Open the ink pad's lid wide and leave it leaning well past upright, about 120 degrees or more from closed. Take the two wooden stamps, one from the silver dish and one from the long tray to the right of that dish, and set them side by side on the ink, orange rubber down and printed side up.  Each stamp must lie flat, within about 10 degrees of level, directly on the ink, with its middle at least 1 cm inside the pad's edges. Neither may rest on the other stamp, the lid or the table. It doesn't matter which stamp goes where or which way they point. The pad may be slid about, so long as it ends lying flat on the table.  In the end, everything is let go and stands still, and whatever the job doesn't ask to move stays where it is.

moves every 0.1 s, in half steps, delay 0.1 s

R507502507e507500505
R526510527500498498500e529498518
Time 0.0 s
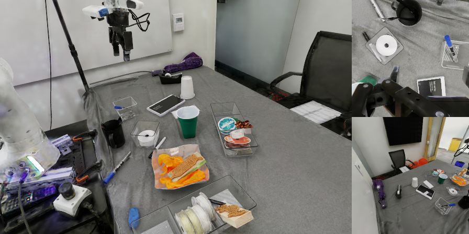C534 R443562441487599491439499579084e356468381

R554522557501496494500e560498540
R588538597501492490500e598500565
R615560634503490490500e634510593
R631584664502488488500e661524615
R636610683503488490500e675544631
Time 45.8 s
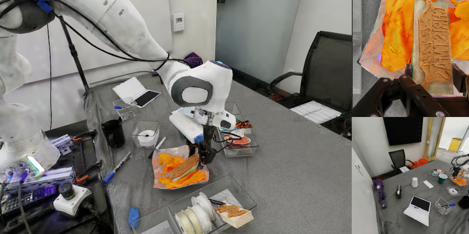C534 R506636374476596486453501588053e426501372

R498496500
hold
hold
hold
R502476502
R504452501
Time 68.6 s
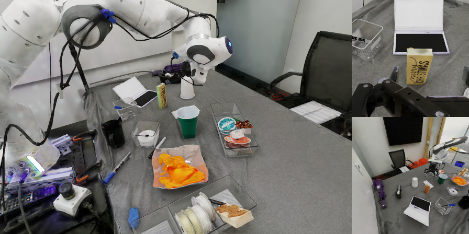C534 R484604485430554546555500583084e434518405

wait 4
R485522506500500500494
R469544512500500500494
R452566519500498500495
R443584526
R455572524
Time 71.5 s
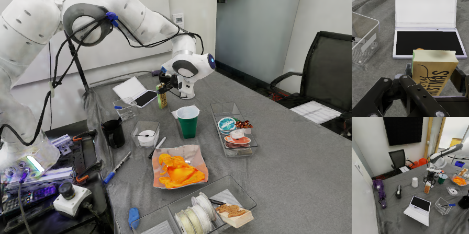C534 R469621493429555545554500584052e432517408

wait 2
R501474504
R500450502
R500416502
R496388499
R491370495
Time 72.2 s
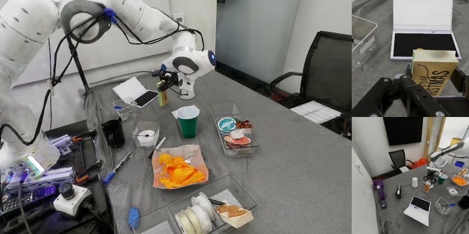C534 R471616494431555546555498584052e431514408

R489364491497500505490
R486364490495500507490
R486368490495500507490
R486370488497500508490
R486372490497502508490
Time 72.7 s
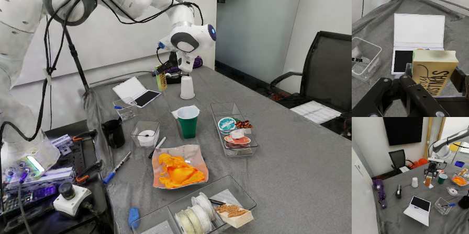C534 R471593494431557546554497584052e425503406

R488388487497502508490
R490402487497502508490
R490436489497500508490
R493464491497500508490
R495484493497500510490
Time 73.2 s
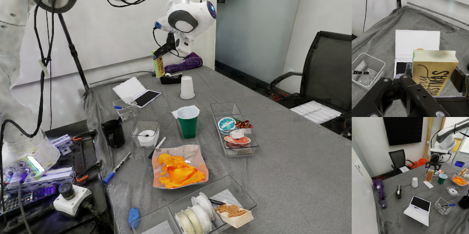C534 R470575494432557546554497584052e420496404

R495492493497500510490
R495494493497500510490
R497494492497502508490
R499496494499502508490
R501498496
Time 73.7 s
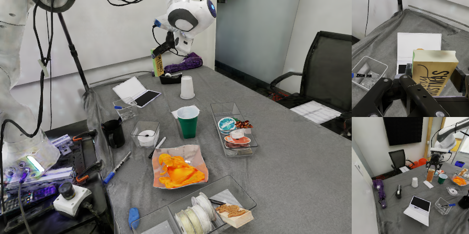C534 R469574493430555546554499584052e420496404

hold
hold
R503500504
R503498506
R505498503
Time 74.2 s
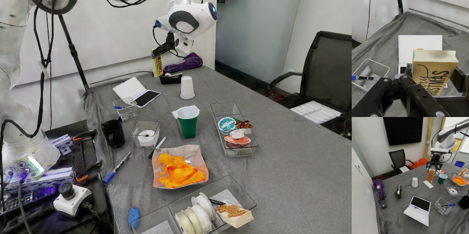C534 R469574493429554546555501584052e421497403

R504498501
hold
hold
hold
hold
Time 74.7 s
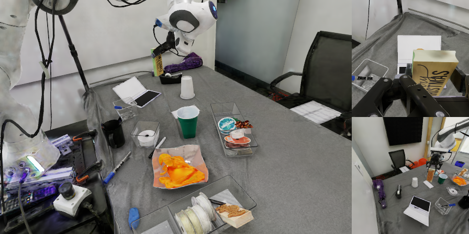C534 R470573493429554546555500584052e421497403

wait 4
R496510501495498497490e499500506
R489534506485496496490e496504519
R476568513469496492490e493508537
R463608523452494488490e488512560
R454642533438494478490e479516582
R451666539429494467490e469520599
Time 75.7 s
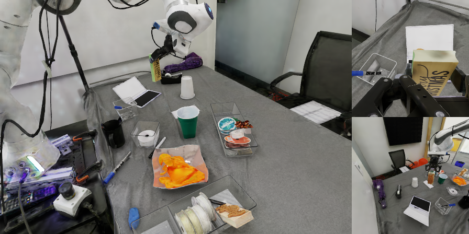C534 R465583494429562534552513585052e420498409

R451676537423492454490e454522609
R456672534421492442490e441522615
R464660531426488429490e425520617
R473640536435486420490e411518615
R482614547446482413490e398518609
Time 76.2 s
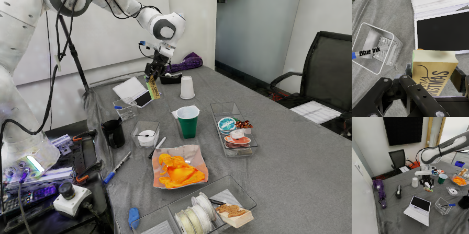C534 R455614501452587490554539575052e411504429

R486588560459478409490e389516600
R488564576473474409490e383514587
R484542587486470413490e381512573
R479524594497468422490e385510558
R472510593505466433490e395508545
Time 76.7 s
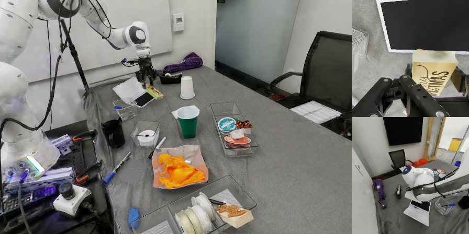C534 R449628516509593463562524575052e391508448

R471504585509468446490e411504530
R475500566511472460490e430500520
R486502542509480475490e455498508
R500504516506488487490e478494501
R510506501505492495490
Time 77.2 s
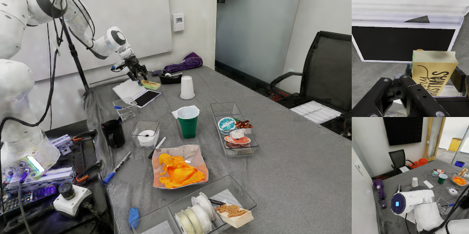C534 R442628531543585470554503584052e375511455

R513508494504494499490
R511508492504494501490
R503510494502494502490
R501512494502494502490
R499508492502494502490
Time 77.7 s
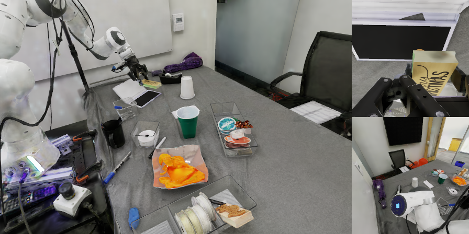C534 R444628532545585471553501585052e374511455

R499504494
R499498494
R497492496
R498490498
R498490498
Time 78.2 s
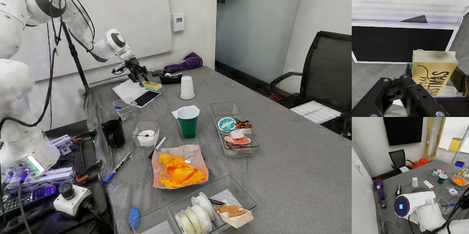C534 R444630531545585473551500586052e374511455

R498494498
hold
hold
R498504500
R498504502
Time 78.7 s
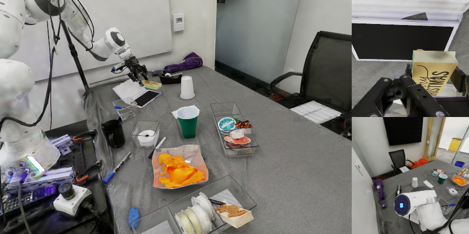C534 R444628531545585473551500586052e374509454

R498504502
R499502504
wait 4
R502520502
R502538502
R500556502
R503570504
R503566506
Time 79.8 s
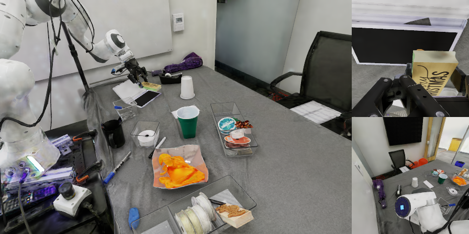C534 R443632530545585473550501587052e374511455

R505556509
R506540513
R508530513504506499490
R506526513504506499490
R506526513504506499490
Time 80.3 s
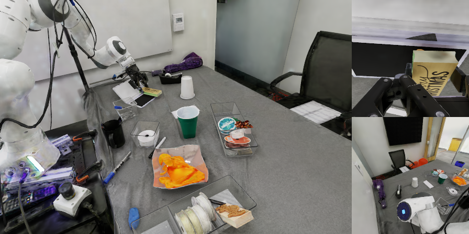C534 R442640529545585472549502587052e375515457

R506522511504506499490
R504518512504506499490
R503516510504506499490
R503512510504506499490
R503512510504506499522
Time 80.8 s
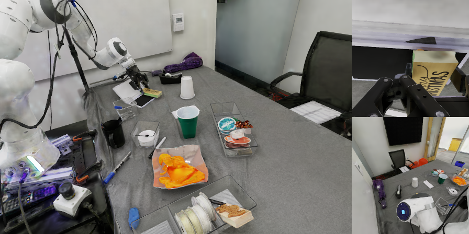C534 R443642530545585472549503587052e375517458

R503512510504506499522
R503510508504504499522
R501510506502504500516
R498508502502502500508
R496504501
